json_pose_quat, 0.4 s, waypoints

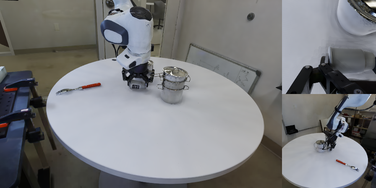R 617 29 15, 16 31 -94, 89 -46 0, 69. Camera 311 -599 393, 39 76 -52, 90 -43 6
{"arm": {"position": [0.617, 0.029, 0.015], "rotation": [0.091, -0.842, -0.510, -0.149], "gripper": 0.069}}

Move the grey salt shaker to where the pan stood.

{"arm": {"position": [0.595, 0.030, 0.096], "rotation": [0.091, -0.842, -0.510, -0.150], "gripper": 0.029}}
